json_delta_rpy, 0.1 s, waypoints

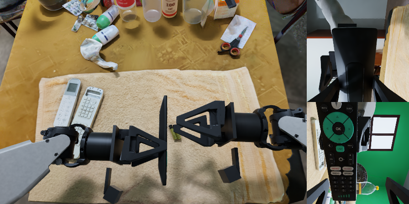R 446 10 175, 0 100 1, -1 -1 100, 77. L 402 49 153, 0 -100 -1, 0 1 -100, 44. Camera 338 41 584, 35 6 -93, 5 -100 -5

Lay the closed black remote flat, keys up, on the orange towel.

{"right": {"position": {"x": -0.3, "y": 0.1, "z": -0.6}, "rotation": {"roll": -0.9, "pitch": 0.3, "yaw": -0.1}, "grip": 0.86}, "left": {"position": {"x": 3.1, "y": 0.7, "z": 6.7}, "rotation": {"roll": 0.2, "pitch": -0.2, "yaw": 0.4}, "grip": 0.41}}
